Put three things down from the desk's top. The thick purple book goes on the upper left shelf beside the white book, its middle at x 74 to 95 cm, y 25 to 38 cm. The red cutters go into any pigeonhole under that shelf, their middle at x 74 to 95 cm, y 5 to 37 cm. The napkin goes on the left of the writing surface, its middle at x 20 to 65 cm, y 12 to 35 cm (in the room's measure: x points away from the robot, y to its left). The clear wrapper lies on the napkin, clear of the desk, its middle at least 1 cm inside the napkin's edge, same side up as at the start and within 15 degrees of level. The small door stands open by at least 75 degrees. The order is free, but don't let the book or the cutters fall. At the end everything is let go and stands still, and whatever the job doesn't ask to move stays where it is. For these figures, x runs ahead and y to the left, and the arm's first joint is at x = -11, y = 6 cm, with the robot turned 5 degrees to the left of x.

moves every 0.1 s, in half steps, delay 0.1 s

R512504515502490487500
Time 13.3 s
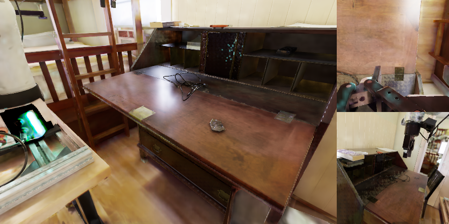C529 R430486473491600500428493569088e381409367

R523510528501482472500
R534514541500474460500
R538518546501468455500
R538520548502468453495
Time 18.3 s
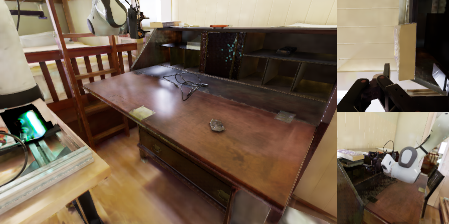C529 R473502527572500570500600500065e408420400

R559502557
R569508569
R571514574
R567516574492498503500
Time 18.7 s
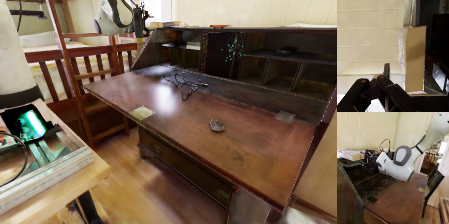C529 R482501534572497569501600504065e412424403

R551514560492498501500
R530512542492498501460
R511510526492498501460
R500508517492498501460
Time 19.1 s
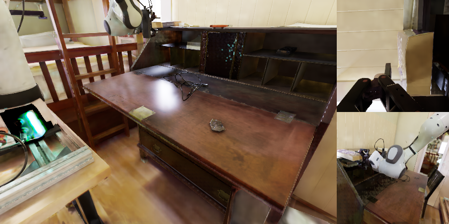C529 R489502541572497569500600504053e417429407

R495506510492498501460
R493504509492498501460
R492504507492498501466
R494504506492498501468
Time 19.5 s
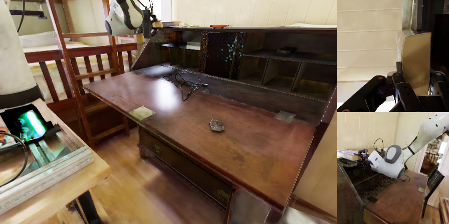C529 R489502541572498569500600503032e417429408

R492506503494498500468
R494506500496500501468
R495506498
R495506498
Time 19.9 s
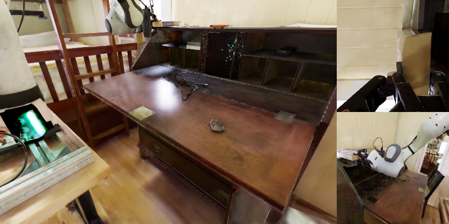C529 R489502542572499570500600501032e417429408

R495506498
R495506498
R494492496500500500490
R494480496501500497490
R492466495502500495490
R493452492506500494490
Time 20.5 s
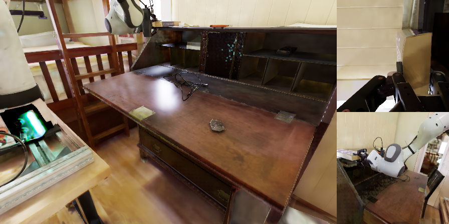C529 R488502542572500570500600500032e417429408

R492440490508500493490
R493426488510502492490e466472482
R499430485510502492490e469474484
R503436484510502492490
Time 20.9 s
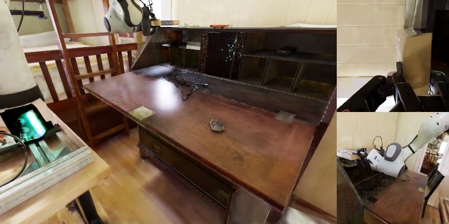C529 R486499543571499570501600500032e416429407

R505446483511502494490
R508454480511502494490
R508458482511504496490
R508456482511502496490
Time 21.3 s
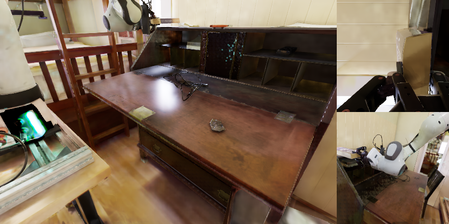C529 R486498543571499571503600500032e414427407

R507458485511502496490
R502466487509502497490
R499480492508502497490
R497494497
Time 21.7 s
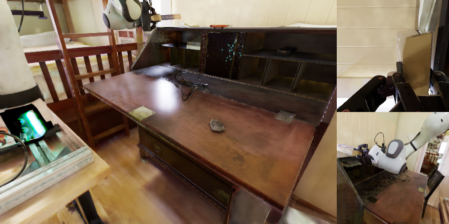C529 R487492541572495570504600504032e413426406

R498504501
R501508504
R504506505
R504504505
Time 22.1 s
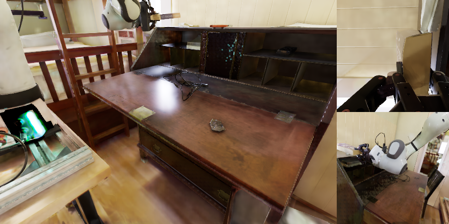C529 R487492540572494569504600505032e412425405

R504504505
R503504508
R503504508
R503504508
R503502508
R503502508
R503500508
R502498506
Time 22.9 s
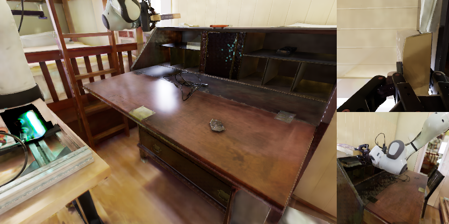C529 R487493541572494569504600505032e413426405

R501498504
hold
R475504484498502501490
R451506464496504501490
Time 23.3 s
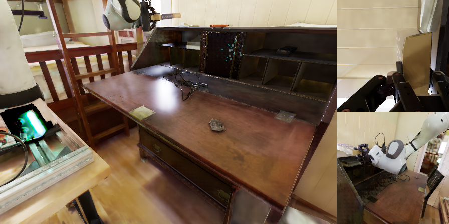C529 R487492541572494569504600505032e412426406

R429510445495506504490
R439506441494506502490
R433498426494508500490
R432494416494510500490
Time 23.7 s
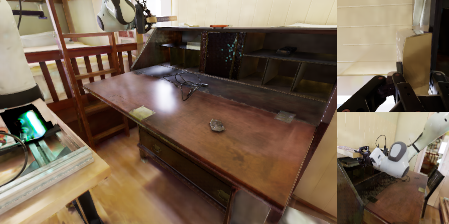C529 R479495539573496569501600504032e409424404

R424496406494512500490
R437494419494510500490
R434500417493508498490
R435506415493510498490
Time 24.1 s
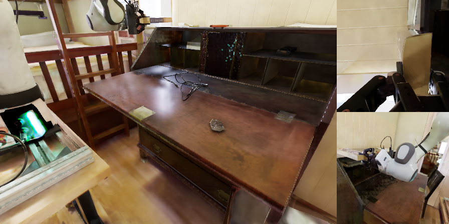C529 R470496532575498566499600503032e404420400

R438512416493510498490
R448536427493508498490
R461556440495506498490
R478566451497506497490
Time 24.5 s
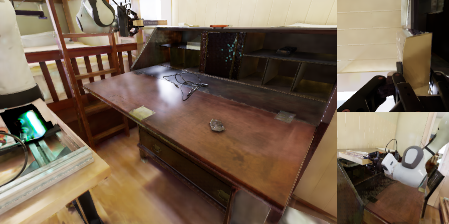C529 R462501525577500564499600501032e401418399

R488582462497506499490
R494592472
R496600482
R497576486
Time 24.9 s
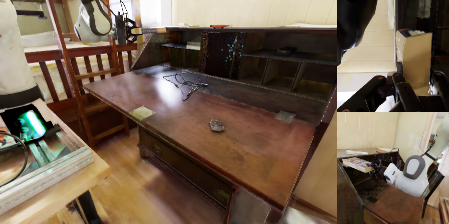C529 R461513521578501562500600499032e403421403

R506572500
R517570513
R521556518
R540542534
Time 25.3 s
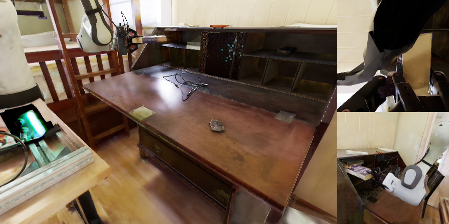C529 R462524521579501562500600499032e408426409

R554526549
R566514559
R573508567
R576512570e525542534
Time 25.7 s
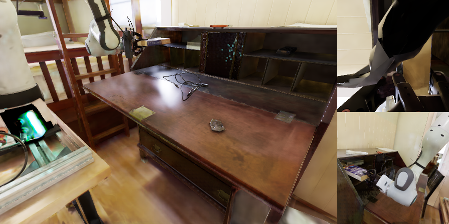C529 R470526528579499561501600501032e412432414

R579514572e525546534
R558512556
R553512559494496500490
R554512561494496500490
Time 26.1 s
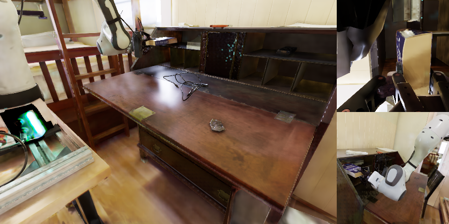C529 R480527536579499561500600503032e416438418

R558512566494496500490
R552510556494496500490
R545514550494496500490
R539518543494496500490e505536526
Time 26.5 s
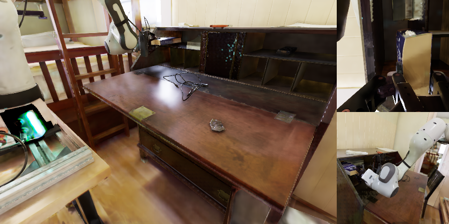C529 R488527544579499561500600503032e418443422

R535518538494496500490e502534525
R529520532494496500490
R518520527
R511518519
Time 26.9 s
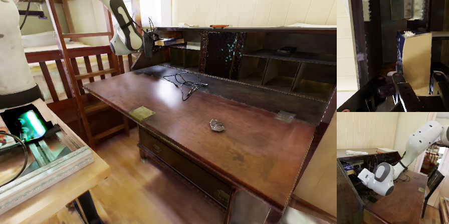C529 R492529548579499561500600502032e419447424

R507518514494496502490
R507520512494496502490
R506518511494496502490e490510512
R503520509492496503490e487506511
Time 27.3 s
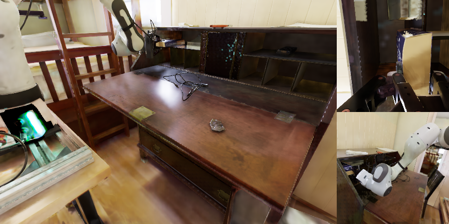C529 R494531549579499561500600502032e420449426

R500522506491496505490
R499526503492498507490
R500526500493500509540
R499526498495500508540
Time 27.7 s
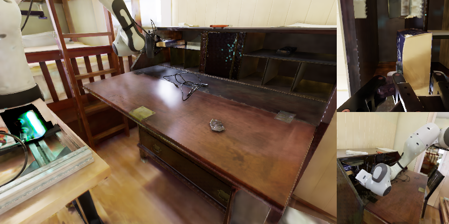C529 R494531550578499562501600500032e419450427

R499526496495500508540
R501526496495500508534
R500526494495500508526
R502522493494500506517
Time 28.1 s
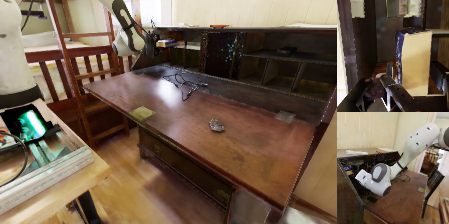C529 R494533551578501563499600499067e419450427

R501514496497500503508
R499506498
hold
hold
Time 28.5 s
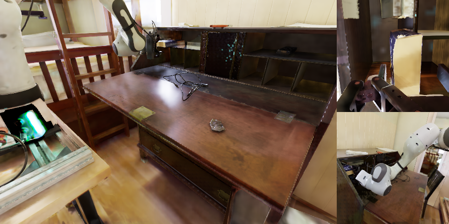C529 R494534550578503562497600498075e418450427

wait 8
R478496480
R456492461
R451490452
R438480433503502501500
R430468419
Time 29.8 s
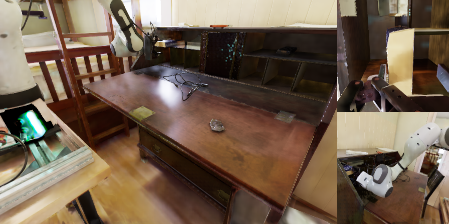C529 R489536548578505563496600497075e417448426

R439466426
R448454425506508506500
R458446426509512514500
R474432428513518525500
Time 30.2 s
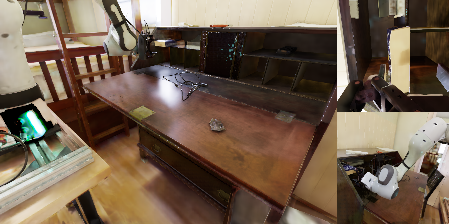C529 R483534541579507561492600499075e413441423

R486422431518522532500
R494420436518524538500
R501422438519524542500
R504426439518524544500
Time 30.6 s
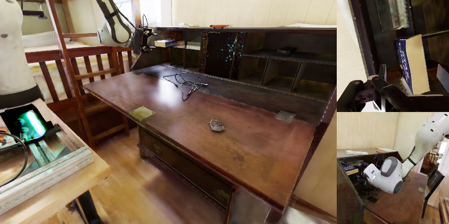C529 R482524535584516551476597510075e410433416

R504428439518524544500
R504432439517524543500
R502432442517524543500
R502436442515522541500
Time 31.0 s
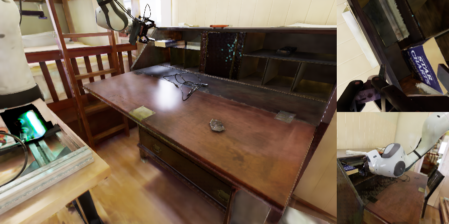C529 R485513530585531543456586526075e409426409

R503436444514522540500
R508438446512520540500
R509440448510520541500
R515442454509516543500
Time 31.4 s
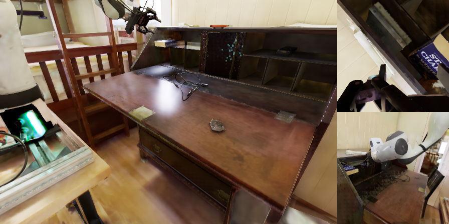C529 R486504525581546536442571540075e407421401

R520444461509514543500
R527450469509510543500
R533456473509506543500
R537464478507502544500
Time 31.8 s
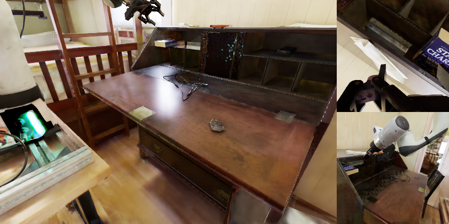C529 R491496521571562534431551551075e407419396

R541468483507500544500
R545472488506496547500
R547476494506492547500
R548484504507486542500
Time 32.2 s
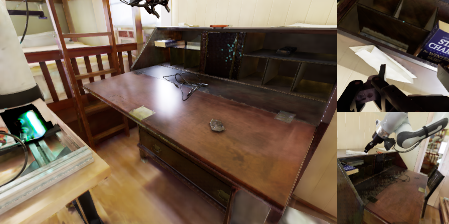C529 R498489519554576537422528555075e410419393

R551494511506482540500
R552508520506474534495
R552516526505470530495
R551524535506462523492
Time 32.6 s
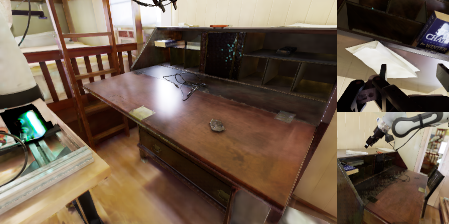C529 R506486520537580547414510550070e418422393

R551528541507456519500
R546530545509452512492
R542528545509452507495e583568517
R533526539508456505500e572564517
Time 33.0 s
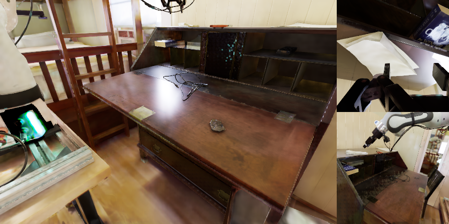C529 R515489525523579556406503534061e428429395

R517518530506468504500
R507512525504472505494
R503510520503474503494
R502508516501474504500
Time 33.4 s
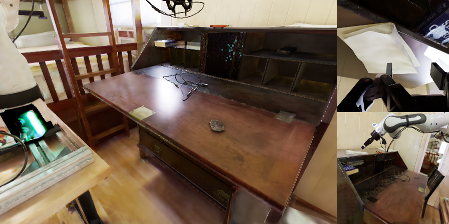C529 R519492529516577562403502523054e435435396

R503510514501474504500
R502510512501476504500
R502510512503476503500
R502510512503476503500
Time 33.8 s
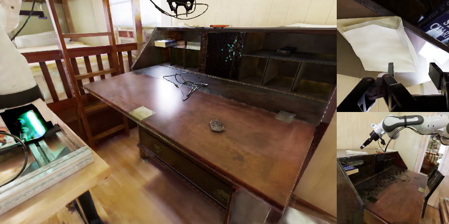C529 R521493531511576564401502516055e439440398

R498508507501480504500
R495506504501484504500
R490504502499488504500
R487502498499490503500
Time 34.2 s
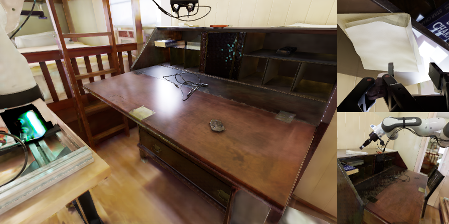C529 R523493533509575566401501512055e441443398

R483502495497490503500
R483502495497490503500
R487502494499492503500
R492502496499494503500
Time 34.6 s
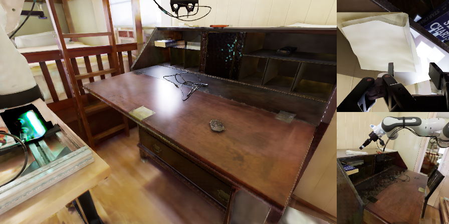C529 R522493533506575566400500509055e442443398

R497502497
hold
hold
hold
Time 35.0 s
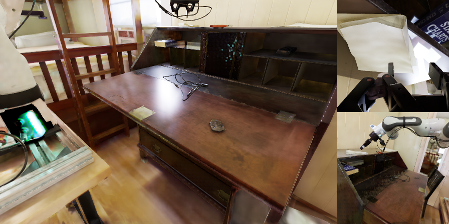C529 R521494532504576565400499507055e442444398

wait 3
R502510510
R502522518
R505530526
R507538531
R510540535
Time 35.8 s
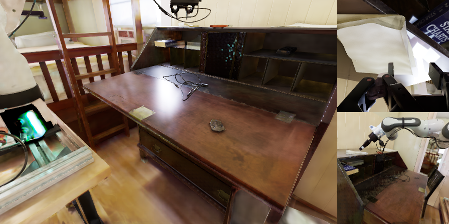C529 R520496534502575566400498506055e443446400

R515540535498502494500
R519538534498504494500
R519536534497504492500
R520526525497504492500
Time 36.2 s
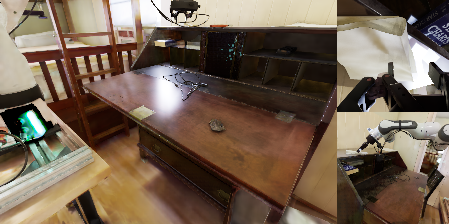C529 R520502539501575566400497506055e444450403

R519516517497504492500
R516506509497504492460
R517502505497504492460
R513502502497504492460
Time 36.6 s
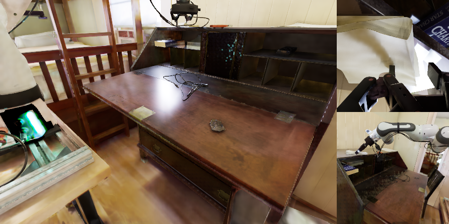C529 R521504541502575567400497506042e444453405

R511504502497504492460
R508504504498504494467
R507504502499504496477
R507504502499506498486
